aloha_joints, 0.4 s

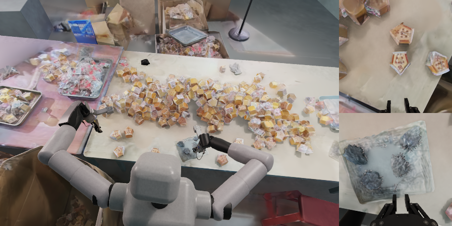R joints 89 49 -120 -99 136 36 -44, 399 -206 51, 11 2 -99, 21 -98 0, 17. L joints -102 63 127 -64 -33 20 -66, 456 482 146, 5 -10 -99, -88 -48 1, 29. Camera -116 -28 1276, 56 3 -83, 9 -100 2
[-1.786, 1.096, 2.211, -1.111, -0.583, 0.341, -1.160, 0.42, 1.546, 0.847, -2.103, -1.727, 2.369, 0.630, -0.760, 0.24]

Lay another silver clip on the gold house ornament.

[-1.786, 1.096, 2.211, -1.111, -0.583, 0.341, -1.160, 0.43, 1.483, 0.839, -2.043, -1.713, 2.368, 0.615, -0.797, 0.24]
